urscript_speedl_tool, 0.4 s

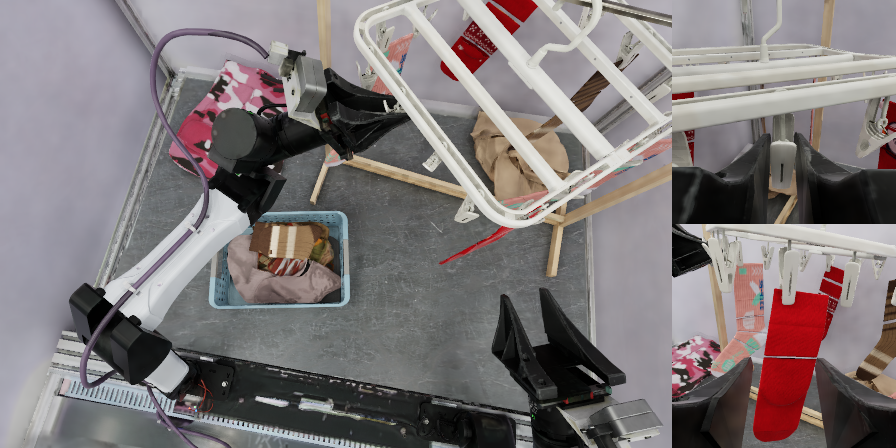R 246 469 32, -17 -41 90, 98 -1 18, 48. L 81 405 275, 91 -37 17, 18 -1 -98, 16. Camera 858, 0 96 28, 100 0 0

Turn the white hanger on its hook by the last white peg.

speedl(in_tool([0.000, 0.000, 0.000, 0.00, 0.00, 0.00]), a=5) # right
rq_move(112) # right
speedl(in_tool([-0.024, 0.130, 0.042, 0.23, 0.42, 0.12]), a=5) # left
rq_move(210) # left
